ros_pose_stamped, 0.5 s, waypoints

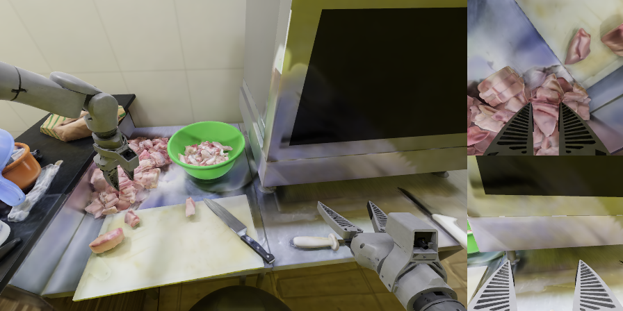R 345 -263 195, 93 -1 -37, -1 -100 2, 119. L 518 442 86, 5 20 -98, -88 47 5, 49. Base. Camera 59 27 625, 75 1 -66, 1 -100 0
right_pose: {position: {x: 0.3447, y: -0.2633, z: 0.1950}, orientation: {x: 0.827, y: 0.005, z: 0.562, w: 0.012}}
right_gripper: {position: 0.1191}
left_pose: {position: {x: 0.5178, y: 0.4425, z: 0.0859}, orientation: {x: -0.511, y: 0.853, z: 0.073, w: 0.076}}
left_gripper: {position: 0.0493}
base: {forward: 0.0000, left: 0.0000, turn_left: 0.000}

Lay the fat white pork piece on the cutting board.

right_pose: {position: {x: 0.3447, y: -0.2633, z: 0.1949}, orientation: {x: 0.827, y: 0.005, z: 0.563, w: 0.012}}
left_pose: {position: {x: 0.5073, y: 0.4237, z: 0.1197}, orientation: {x: -0.508, y: 0.855, z: 0.077, w: 0.075}}
left_gripper: {position: 0.0059}
